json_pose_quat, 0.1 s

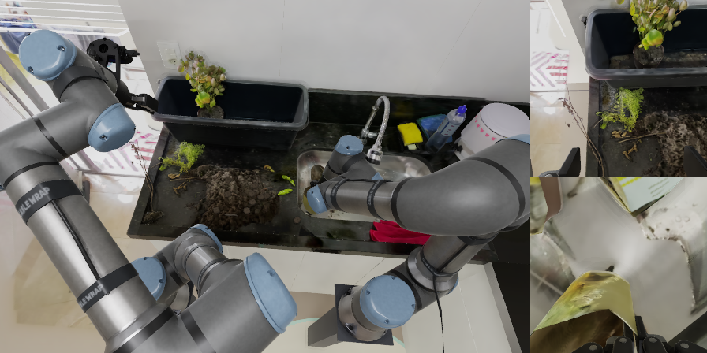R 366 -182 3, -16 14 -98, -74 -68 2, 6. L 372 359 443, 50 2 -86, -2 -100 -3, 88. Camera -159 -3 993, 54 3 -84, 7 -100 1
{"right": {"position": [0.366, -0.182, 0.003], "rotation": [0.034, -0.910, 0.401, 0.101], "gripper": 0.006}, "left": {"position": [0.372, 0.359, 0.443], "rotation": [0.013, -0.965, 0.012, -0.260], "gripper": 0.088}}

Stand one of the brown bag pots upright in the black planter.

{"right": {"position": [0.365, -0.171, 0.090], "rotation": [0.033, -0.910, 0.401, 0.102], "gripper": 0.000}}
